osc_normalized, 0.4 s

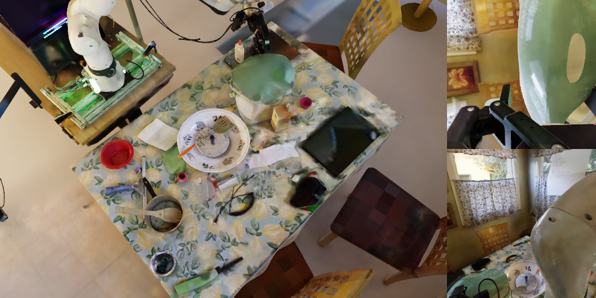R 536 490 294, 79 -46 -41, -37 19 -91, 80. Camera 1058 -374 1369, -29 33 -90, 75 66 0

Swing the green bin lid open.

[0.119, -0.067, 0.328, 0.047, 0.078, 0.008, -0.82]
